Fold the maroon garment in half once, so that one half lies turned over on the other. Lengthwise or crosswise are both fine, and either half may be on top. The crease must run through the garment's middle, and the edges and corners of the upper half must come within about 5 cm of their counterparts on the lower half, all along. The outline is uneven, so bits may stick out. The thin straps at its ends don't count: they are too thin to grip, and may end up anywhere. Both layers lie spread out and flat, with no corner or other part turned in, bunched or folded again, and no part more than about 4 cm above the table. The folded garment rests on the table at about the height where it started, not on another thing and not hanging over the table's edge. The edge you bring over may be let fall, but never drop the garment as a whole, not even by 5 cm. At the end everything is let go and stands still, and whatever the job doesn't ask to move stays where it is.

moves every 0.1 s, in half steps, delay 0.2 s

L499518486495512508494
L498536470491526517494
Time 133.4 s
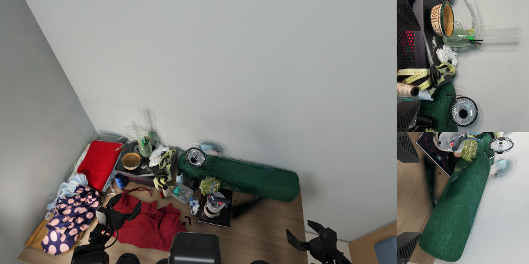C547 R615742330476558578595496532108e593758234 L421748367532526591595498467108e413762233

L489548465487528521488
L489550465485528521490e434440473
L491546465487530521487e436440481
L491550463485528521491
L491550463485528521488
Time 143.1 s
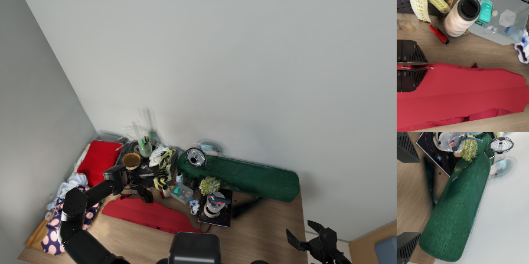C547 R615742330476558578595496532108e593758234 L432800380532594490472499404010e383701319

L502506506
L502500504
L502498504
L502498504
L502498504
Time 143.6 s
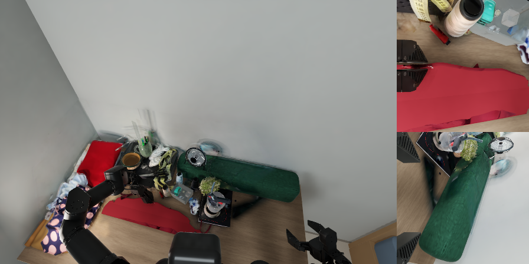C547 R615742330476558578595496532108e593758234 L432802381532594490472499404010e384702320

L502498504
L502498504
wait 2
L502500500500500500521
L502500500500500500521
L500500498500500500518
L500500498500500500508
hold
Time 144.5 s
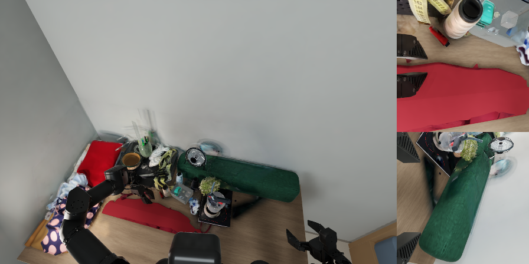C547 R615742330476558578595496532108e593758234 L433802381533594490472500404027e384702320

hold
hold
hold
L498458494
L495414486
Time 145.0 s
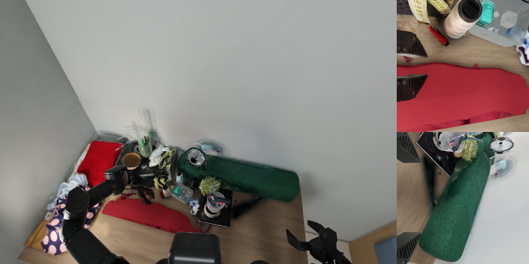C547 R615742330476558578595496532108e593758234 L433802381533594490472500404030e382701318

L483394483
L470398476
L450412470
L441420466
L433426463
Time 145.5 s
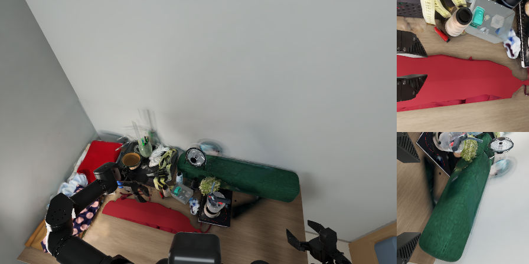C547 R615742330476558578595496532108e593758234 L425780375532594490472499404030e375697308

L433426463
L462454481
L492482499
hold
hold
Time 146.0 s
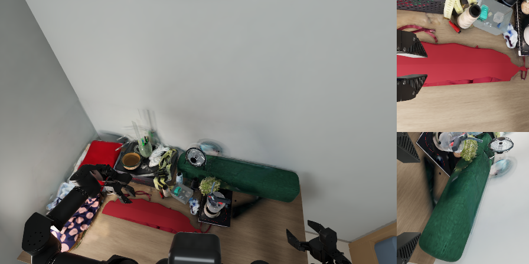C547 R615742330476558578595496532108e593758234 L413767368533594491473500404030e369699295

hold
hold
hold
hold
hold
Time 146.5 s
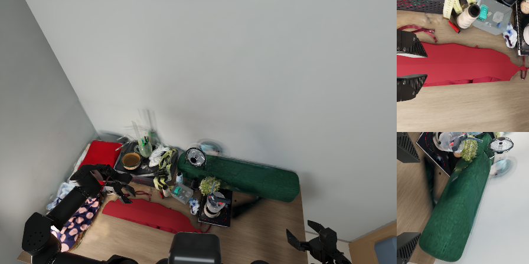C547 R615742330476558578595496532108e593758234 L413767368533594490472500404030e369699295

hold
hold
hold
hold
hold
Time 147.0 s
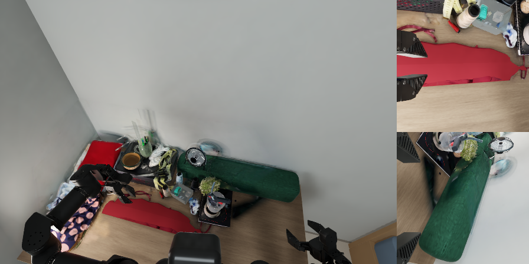C547 R615742330476558578595496532108e593758234 L413767368533594490472500404030e369699296

hold
hold
hold
hold
hold
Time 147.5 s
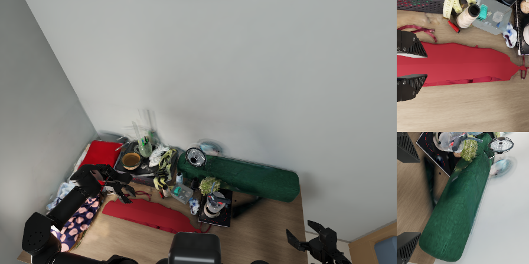C547 R615742330476558578595496532108e593758234 L413767368533594490472500404030e369699296

done
